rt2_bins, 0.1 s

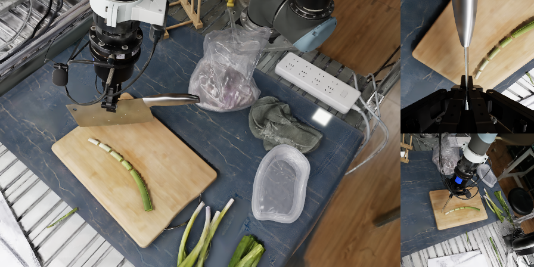R 561 -73 126, 19 -11 -97, 79 60 9, 3. Camera 793 317 754, -41 -27 -87, -60 80 4

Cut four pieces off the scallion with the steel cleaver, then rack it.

0 118 118 130 131 130 105 254
